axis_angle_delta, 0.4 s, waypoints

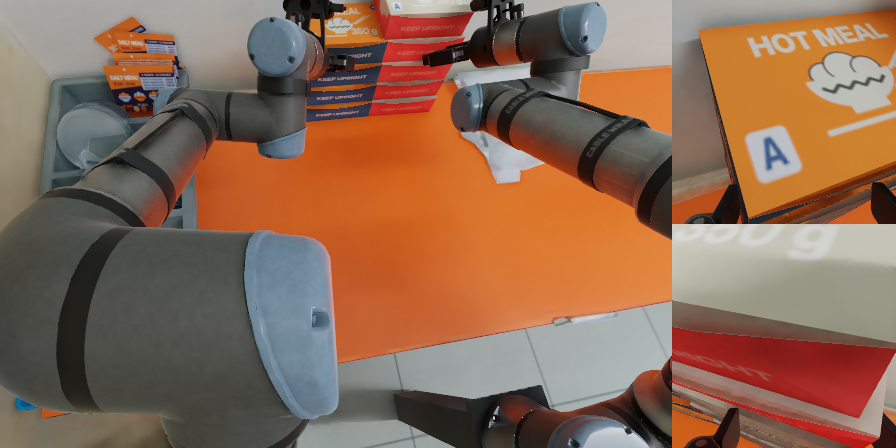R 788 -311 185, 61 35 -71, 36 -92 -15, 86. L 789 -49 184, 61 -36 -71, -37 -92 15, 88. Camera 187 83 770, 36 -15 -92, -17 -98 9

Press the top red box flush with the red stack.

right position: -5.9 -2.4 4.0; rotation: -0.24 -0.81 0.54 4.7; gripper: 8.7
left position: -5.9 2.4 4.0; rotation: 0.26 -0.77 -0.58 4.9; gripper: 8.8
